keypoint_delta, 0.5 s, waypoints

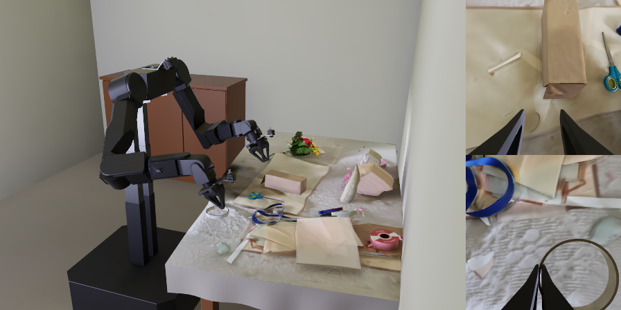R -40 701 1387, 44 89 -14, -37 4 -93, 3. L 147 693 1845, 44 79 -43, -55 -15 -82, 38. Camera 795, 0 34 94, 100 0 0

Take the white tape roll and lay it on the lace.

R493575493488504490490503498 L491557491509516525512500535
